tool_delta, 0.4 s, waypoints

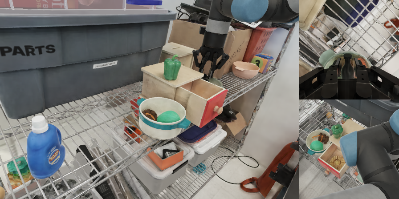R 241 274 689, 1 100 0, 100 -1 -9, 26. Camera 346, 5 51 86, 100 -9 0

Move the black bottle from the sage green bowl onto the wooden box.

R499500509500500500498
